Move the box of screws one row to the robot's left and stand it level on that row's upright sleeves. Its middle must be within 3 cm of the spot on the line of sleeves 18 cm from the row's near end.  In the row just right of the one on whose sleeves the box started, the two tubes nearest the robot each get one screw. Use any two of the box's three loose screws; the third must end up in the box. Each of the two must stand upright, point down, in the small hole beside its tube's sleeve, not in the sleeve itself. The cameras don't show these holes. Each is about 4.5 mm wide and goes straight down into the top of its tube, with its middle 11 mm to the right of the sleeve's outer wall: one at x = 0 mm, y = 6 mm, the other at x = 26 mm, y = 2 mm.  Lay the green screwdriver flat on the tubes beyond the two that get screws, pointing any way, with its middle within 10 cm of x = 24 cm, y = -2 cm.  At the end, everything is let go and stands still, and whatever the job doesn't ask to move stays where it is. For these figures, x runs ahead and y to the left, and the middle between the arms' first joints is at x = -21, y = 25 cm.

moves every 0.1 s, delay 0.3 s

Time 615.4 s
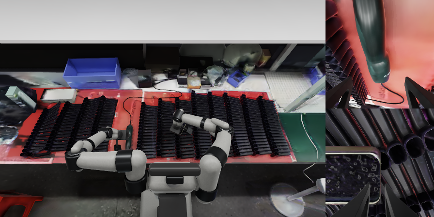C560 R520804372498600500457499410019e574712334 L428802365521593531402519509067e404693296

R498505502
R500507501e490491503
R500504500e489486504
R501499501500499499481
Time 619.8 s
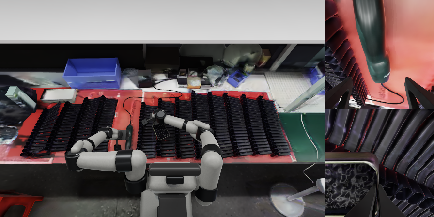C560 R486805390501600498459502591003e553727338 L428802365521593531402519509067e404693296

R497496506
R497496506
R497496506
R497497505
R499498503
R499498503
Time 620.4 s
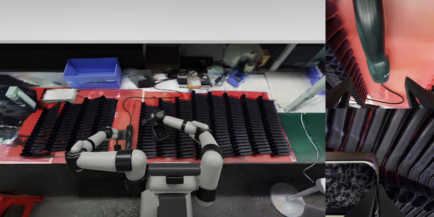C560 R485806390500600498462502593003e552728338 L428802365521593531402519509067e404693296

R500499502
hold
hold
hold
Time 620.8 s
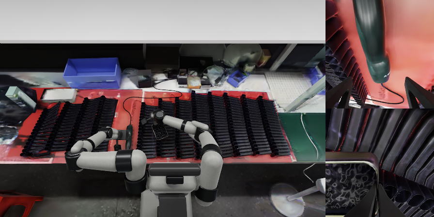C560 R485805390500600499462501593003e551728338 L428802365521593531402519509067e404693296

R500501499
R499503497
R500504496
R500506496
R500507496
R500508496
R500508496
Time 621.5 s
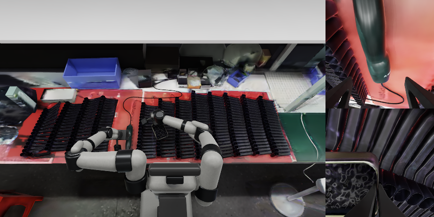C560 R485805391500600500463500593003e551728338 L428802365521593531402519509067e404693296

R500508496
R499508496
R499508496
R500509497
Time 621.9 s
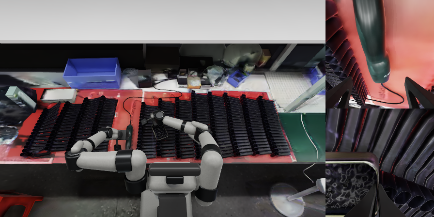C560 R485807391500600500463500593003e551729338 L428802365521593531402519509067e404693296

R501509498
R500500500
R500500500
hold
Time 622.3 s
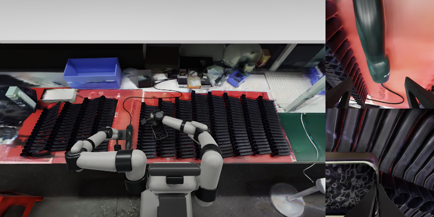C560 R484807391500600500463500593003e550729338 L428802365521593531402519509067e404693296

R500503497
R500503497
R501503497
R500503497500500500514
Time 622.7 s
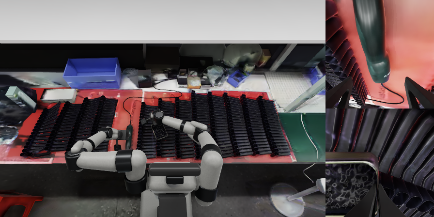C560 R484807391500600500463500593003e550729338 L428802365521593531402519509067e404693296

R500503498500500500512
R502502498500500500509
hold
R501492499
R501483499500501502500
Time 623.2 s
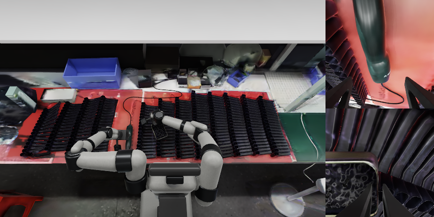C560 R484807392500600500463499593014e550729338 L428802365521593531402519509067e404693296

R503483497499505507500
R506487495498508512500
R509496493497511518500
R510505489496512522500
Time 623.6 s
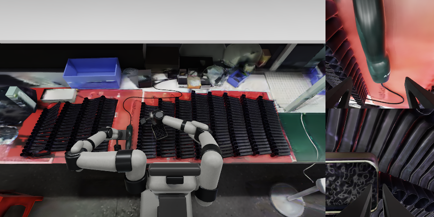C560 R483801390495600501464497593014e554730337 L428802365521593531402519509067e404693296

R512509486495513523500
R511508485495513523500
R508506485496513524500
R507506485496513524500
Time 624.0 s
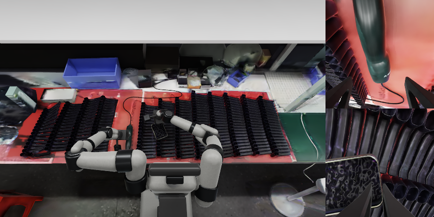C560 R484798389470595501478492597014e565735332 L428802365521593531402519509067e404693296

R508508484495512523500
R507507484495511522500
R505509487496509516500e506527465
R503511490497507510500e500521474
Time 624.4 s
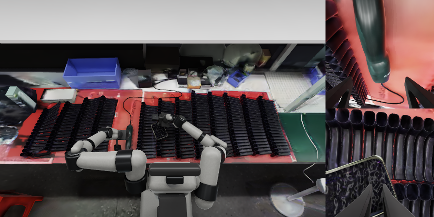C560 R488798385436577506502493600014e577750317 L428802365521593531402519509067e404693296

R499510492498503504500
R498507497499501500500
R499504500
hold
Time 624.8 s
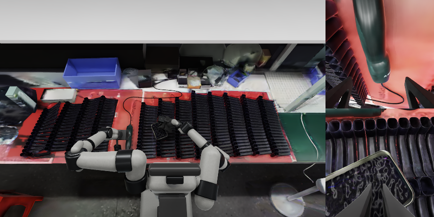C560 R489803381426567510512499599014e579758307 L428802365521593531402519509067e404693296

hold
hold
hold
hold
